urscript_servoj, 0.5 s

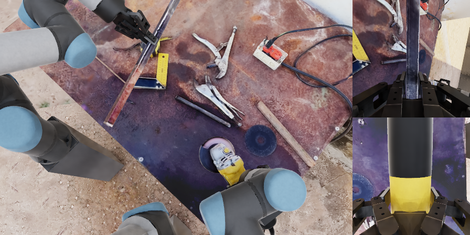R joints -204 -112 141 -118 -84 79, 321 -259 122, 2 10 -99, -97 22 0, 61. L joints -189 -100 132 -151 -133 -38, 422 191 263, 24 -73 -64, 20 -61 77, 19. Camera 175 -143 909, 20 18 -96, 68 -73 0
servoj([-3.5654, -1.9472, 2.4600, -2.0640, -1.4686, 1.3739]) # right
rq_move(73) # right
servoj([-3.2957, -1.7407, 2.3102, -2.6373, -2.3242, -0.6694]) # left
rq_move(199) # left

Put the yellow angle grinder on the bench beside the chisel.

servoj([-3.2096, -1.7722, 2.3435, -2.1305, -1.5156, 1.5597]) # right
rq_move(117) # right
rq_move(254) # left
